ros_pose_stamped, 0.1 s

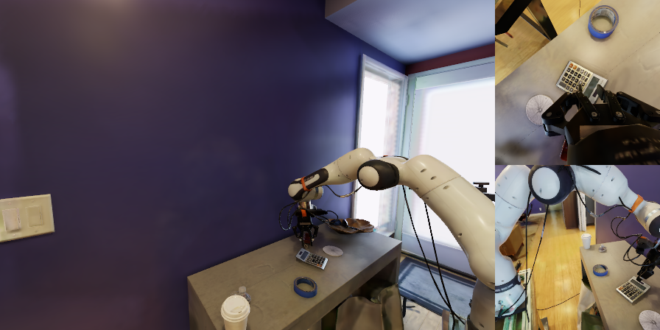R 613 -183 84, -29 24 -93, 75 65 -6, 41. Camera 135 740 636, 70 -71 -13, -71 -70 -1
pose: {position: {x: 0.6127, y: -0.1828, z: 0.0843}, orientation: {x: -0.412, y: -0.891, z: -0.052, w: 0.185}}
gripper: {position: 0.0412}

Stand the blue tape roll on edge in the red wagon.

pose: {position: {x: 0.5804, y: -0.1502, z: 0.0867}, orientation: {x: -0.363, y: -0.903, z: -0.053, w: 0.222}}
gripper: {position: 0.0417}
